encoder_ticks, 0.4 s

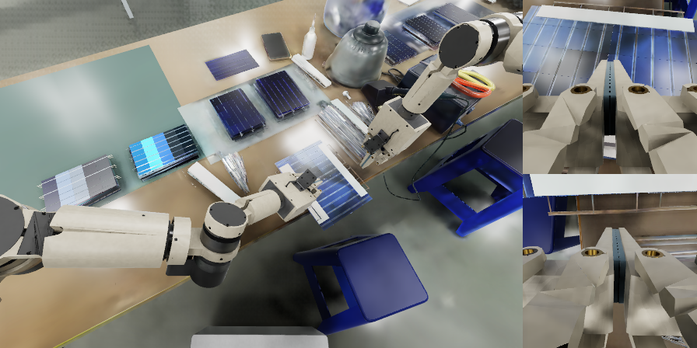R joints 36 88 131 28 -45 65 -101, 685 -273 41, 0 1 -100, 88 48 1, 0. L joints -32 111 28 -64 -38 33 -76, 626 -138 36, 49 -60 -64, -78 -63 0, 0. Base. Head 0 62. Camera 382 0 542, 47 0 -88, 0 -100 1
2463,3049,3536,2370,1535,2789,899,0,1681,3316,2366,1314,1613,2423,1184,0,0,0,2048,2048,2752

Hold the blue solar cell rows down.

2460,3048,3533,2369,1532,2787,895,0,1681,3316,2366,1314,1613,2423,1184,0,0,0,2048,2048,2752
